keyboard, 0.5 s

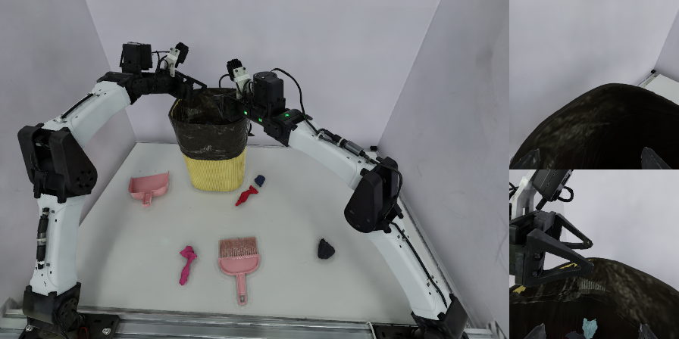R -80 320 680, -67 7 74, 75 1 67, 65. L -184 320 769, 68 27 68, 71 -1 -70, 79. Camera 682, 1 66 75, 100 -2 0

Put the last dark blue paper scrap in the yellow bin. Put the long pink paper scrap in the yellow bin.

R> d46 w7 i2 q2 l7 z10 L> d31 f5 s40 k2 e6 j7 z3
